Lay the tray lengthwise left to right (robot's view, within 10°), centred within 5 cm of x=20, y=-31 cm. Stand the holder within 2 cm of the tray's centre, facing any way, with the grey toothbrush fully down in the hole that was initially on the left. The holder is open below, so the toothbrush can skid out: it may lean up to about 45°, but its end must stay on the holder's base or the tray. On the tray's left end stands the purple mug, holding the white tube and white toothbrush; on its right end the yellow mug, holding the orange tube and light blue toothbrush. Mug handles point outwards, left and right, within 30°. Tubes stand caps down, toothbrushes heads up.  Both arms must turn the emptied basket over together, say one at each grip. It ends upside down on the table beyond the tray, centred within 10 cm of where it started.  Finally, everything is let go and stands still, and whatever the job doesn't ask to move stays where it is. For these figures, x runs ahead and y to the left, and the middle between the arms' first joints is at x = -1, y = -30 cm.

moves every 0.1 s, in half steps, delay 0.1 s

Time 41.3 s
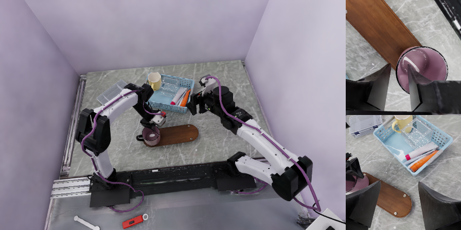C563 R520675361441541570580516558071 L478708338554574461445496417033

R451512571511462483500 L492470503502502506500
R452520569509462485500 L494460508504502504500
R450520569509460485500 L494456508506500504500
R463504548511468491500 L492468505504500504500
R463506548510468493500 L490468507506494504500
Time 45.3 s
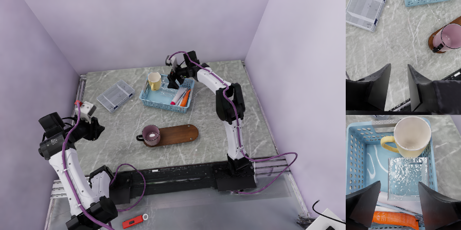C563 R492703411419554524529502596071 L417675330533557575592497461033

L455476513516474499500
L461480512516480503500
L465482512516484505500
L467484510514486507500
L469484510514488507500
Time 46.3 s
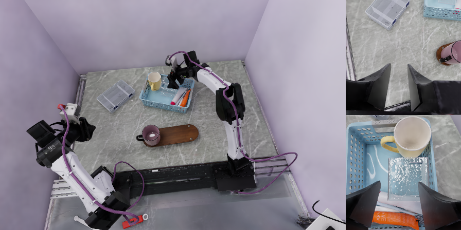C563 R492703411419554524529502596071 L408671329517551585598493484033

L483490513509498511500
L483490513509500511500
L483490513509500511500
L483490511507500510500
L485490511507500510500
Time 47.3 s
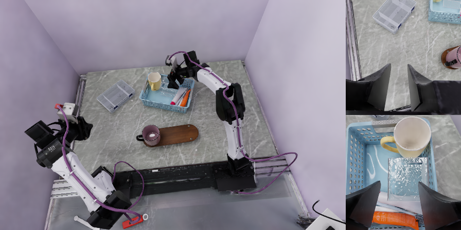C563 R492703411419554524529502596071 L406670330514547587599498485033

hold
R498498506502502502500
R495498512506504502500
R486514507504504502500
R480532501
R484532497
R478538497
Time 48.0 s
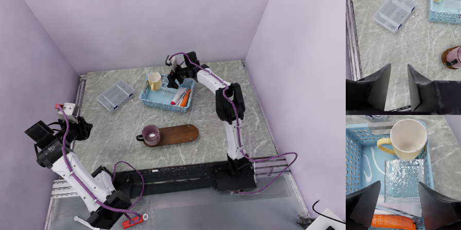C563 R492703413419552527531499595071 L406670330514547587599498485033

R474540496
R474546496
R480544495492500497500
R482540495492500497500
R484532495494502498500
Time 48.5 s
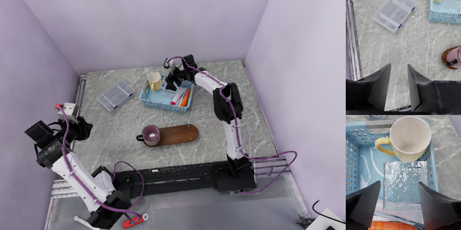C563 R489708413419552527531499595071 L406670330514547587599498485033

R482526497
R482520497
R480524495496500500500
R484532493492500497500
R487532491492500497500
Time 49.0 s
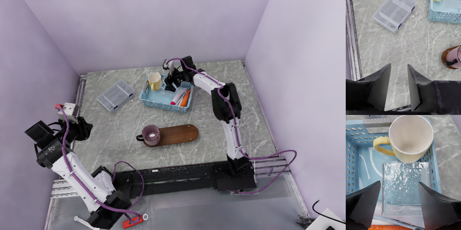C563 R488711413419553527531499595071 L406670330514548587599498485033

R488524493494500498500
R488514493
R488508493
R488508493
R488508493
R490508495
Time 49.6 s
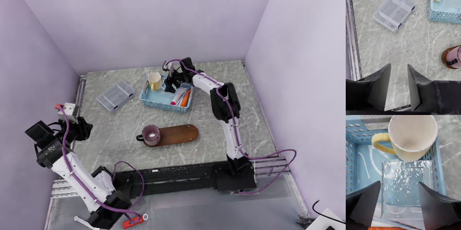C563 R487713412420554526531500595071 L406670330514548587599498485033

R494506498
R498504502
R502500504
R502496504
R500492504
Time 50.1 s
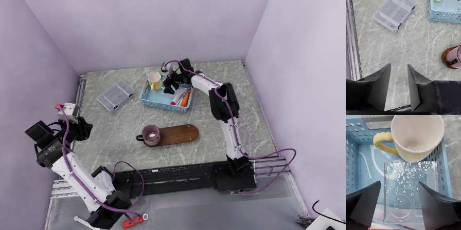C563 R486715411420555525531501595071 L406670330514548587599498485033

R500492504
R500492504
R500494502
hold
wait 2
R502500500498500500460
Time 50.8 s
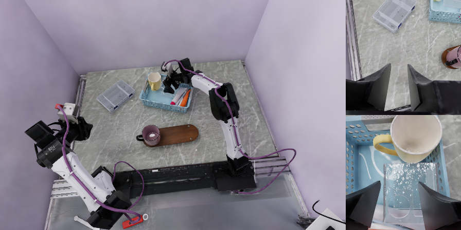C563 R486714412420554525531501595071 L406670330514548587599498485033

R502500500498500500460
R502500500498500500460
R504500502500500500460
R502500500500500500460
R502500500500500500460
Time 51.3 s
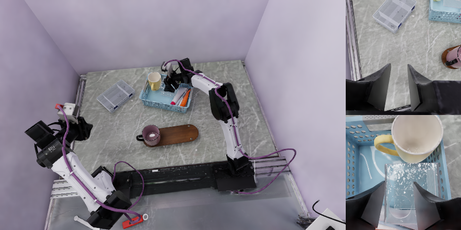C563 R486714412420554525531502595051 L406670330514548587599498485033

R502500498
R502500496498500498490
R503492490494500498490
R503482484492500495490
R505460478492500495490
R506438474492500495490
R504414472494500498490
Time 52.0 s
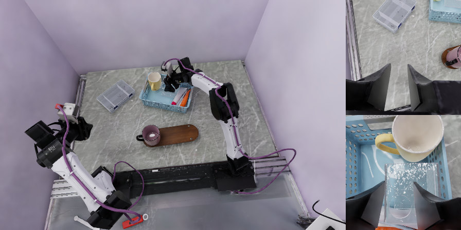C563 R487714411421557524531504595051 L406670330514548587599498485033

R502388470494498498490
R496354476506496504490
R489328479517492511490
R489354479517492511490
R495376454517488511490
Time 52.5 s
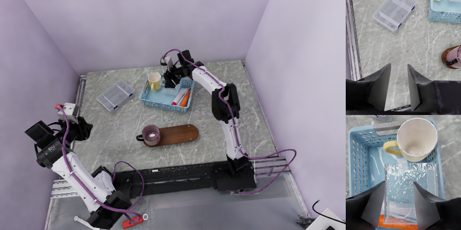C563 R487701410422559522532506595051 L406670330514548587599498485033

R501402426515484509490
R503424414512482507490
R504434402510480507490
R500438400509478509490
R505452394507478508490
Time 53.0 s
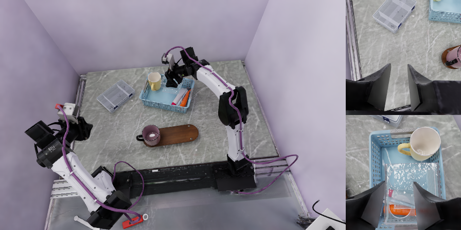C563 R490691400421558522529503596051 L406670330514548587599498485033

R507454390507476508490
R507450390509476511490
R507450390509476511490
R502454412509478511490
R500456412511478511490
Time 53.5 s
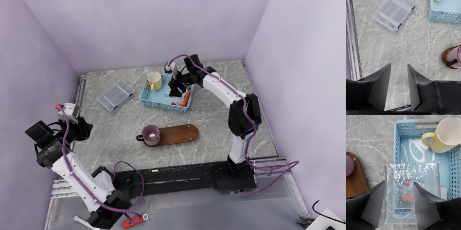C563 R494688383420559515522505597051 L406670330514548587599498485033

R502462406509478511490
R506470400507478508490
R499468394509476513490
R491470391513474513490
R488482399511476513490
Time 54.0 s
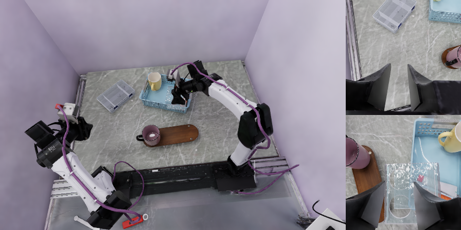C563 R497685369419558511515503599051 L406670330514548587599498485033

R478494402511474513490
R472502410511474515490
R471510414509476513490
R470514410509474513490
R470510410509474515490
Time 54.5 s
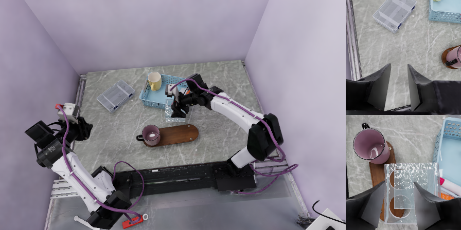C563 R495689352418557502504503600051 L406670330514548587599498485033

R470512408509476515490
R476502432509480515490
R476510436507482514490
R477516444507484514490
R481516451507486512490
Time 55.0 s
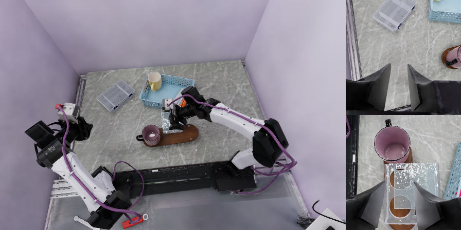C563 R491695338417556493493501600051 L406670330514548587599498485033

R486522463505488510490
R489520483507494512490
R491512491507496512490
R495520490505496508490
R493518492503496508490
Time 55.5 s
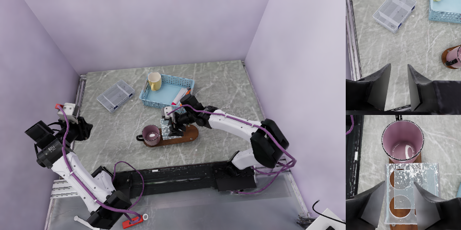C563 R491701333417555490489501599051 L406670330514548587599498485033

R493522490504496506490
R495522488502496506490
R497522488500496504490
R497522488
R497522488
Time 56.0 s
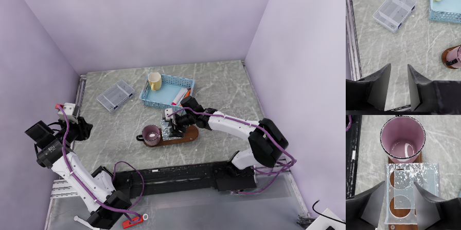C563 R491704333417555491489500599051 L406670330514548587599498485033

R497522488
R497520486498496502490
R499518486
R499516486
R499512486
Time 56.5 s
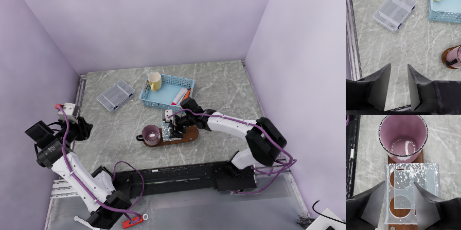C563 R491707333417555490489501599051 L406670330514548587599498485033

R497510488
R497506488
R497506488
R497506488
R497506488
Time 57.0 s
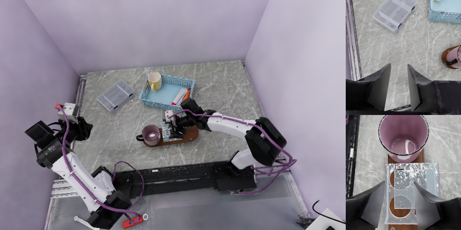C563 R491708333417555490489501599051 L406670330514548587599498485033

R499504488
R501506488
R503506490
R505506490
R505506492
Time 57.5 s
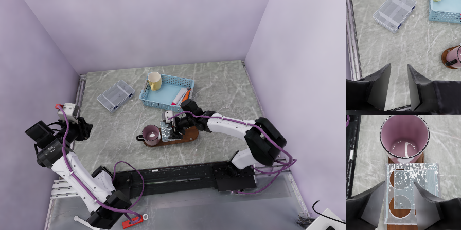C563 R490708333416553490488499599051 L406670330514548587599498485033

R505506492
R505506492
R505506492
R506506492
R506506494
R506506494
R506506494
R506506496
R506506496
R504504498
R504504498
R504504498
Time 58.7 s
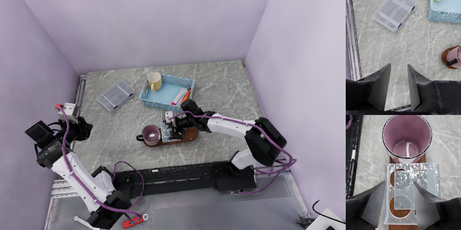C563 R490708332416553489487500599051 L406670330514548587599498485033

R504504500
R504504500
R502504502
R502504502
R502504502
R502504502
R502504502
R502502502
R502502502
R500502502
R500502504500500498520
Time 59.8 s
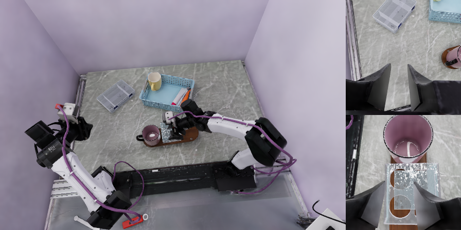C563 R490708331416553488486501599051 L406670330514548587599498485033

R500502504500500498520
R500502504500500498519
R489490511506500506500
R485484515507500508500
R485484515507500508500
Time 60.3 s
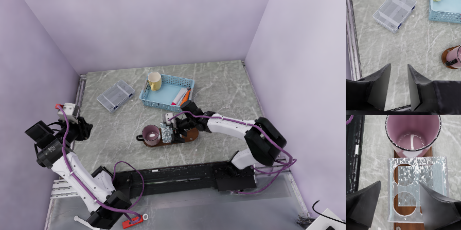C563 R492710330419557486487505599070 L406670330514548587599498485033

R485484513507500508500
R487484513507500508500
R489484511505500508500
R494486508504500504500
R498490502
R504486496498500500500
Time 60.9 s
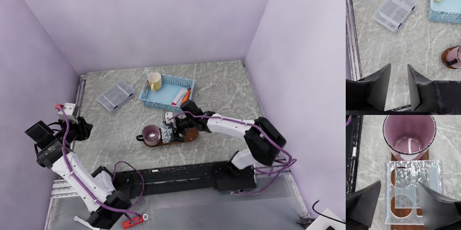C563 R491709331417555488487502599070 L406670330514548587599498485033

R508482493496498498500
R517470491494498496500
R523458491494498496500
R524438508498504496500
R527428522500510498500
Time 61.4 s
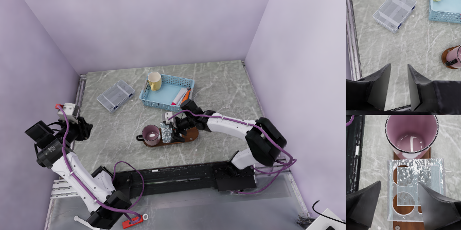C563 R492708330419557486487504599070 L406670330514548587599498485033

R521434549502524494500
R516446571503536490500
R512468557501532488500
R508482567495538486500
R505500576491544483500
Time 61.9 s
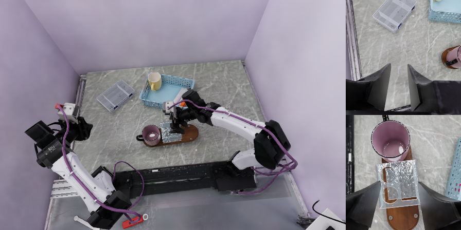C563 R492697339418557499498499600070 L406670330514548587599498485033

R502506594489552481500
R499502604493558484500
R503496580495546488500
R503492582497548490500
R502492588497552490500
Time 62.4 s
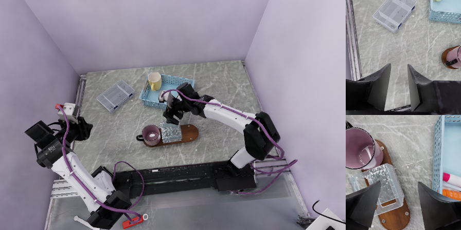C563 R490698354426565517523500597070 L406670330514548587599498485033

R503492576497544492500
R503492584496548494500
R505494586496552494500
R505492574498544496500
R505492580500548496500
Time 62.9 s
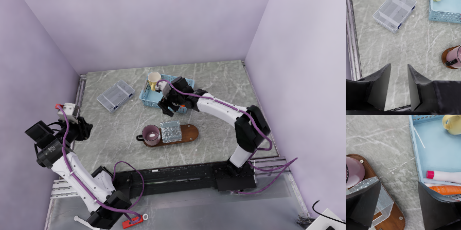C563 R488698367434568534545499589070 L406670330514548587599498485033

R507494583500550496500
R502488600502558498500
R499488608502562500500
R509492579502550500500
R513494579502552500500
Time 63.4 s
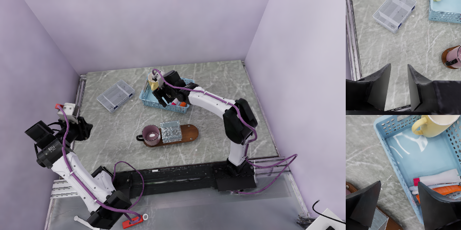C563 R484698382446568550566497575070 L406670330514548587599498485033

R515492583504554500500
R509486575504546502500
R511490579504548502500
R515494577504550502500
R512492593508558505500
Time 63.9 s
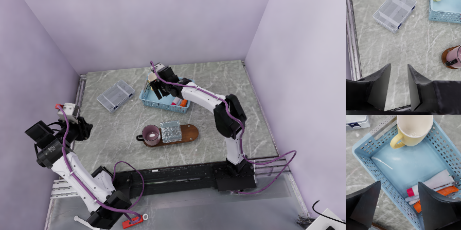C563 R482698394459566563581496558070 L406670330514548587599498485033

R512494601510564505500
R516498599508564505500
R518498589508558505500
R523496572506550502500
R527496556506540502500
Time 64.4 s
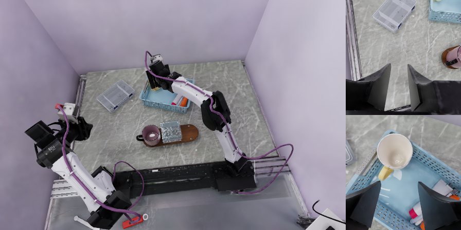C563 R478699411476560576595497533070 L406670330514548587599498485033

R527492548506534500500
R525490542506528500500
R524490538504526500500
R524494530502522500500
R525494524502518500500
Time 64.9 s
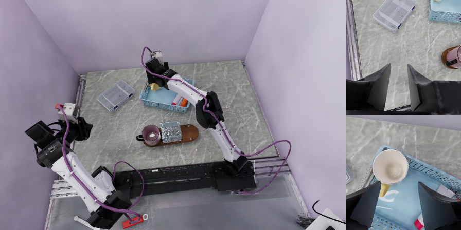C563 R476698418485557581598498520070 L406670330514548587599498485033

R523494521502516500500
R521492523504514500500
R516488527504514502500
R521490523504512500500
R523492519502512500500
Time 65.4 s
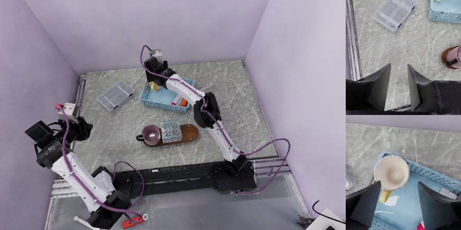C563 R475698421486555582598499517070 L406670330514548587599498485033

R527494514500512498500
R527494512500512498500
R527494512500512498500
R527496512500510498500
R523494510500510498500
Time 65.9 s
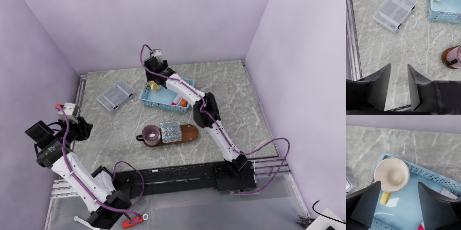C563 R475698421487555583599499516070 L406670330514548587599498485033

R518496507502506500500
R508496503
hold
R496500496
R496498498
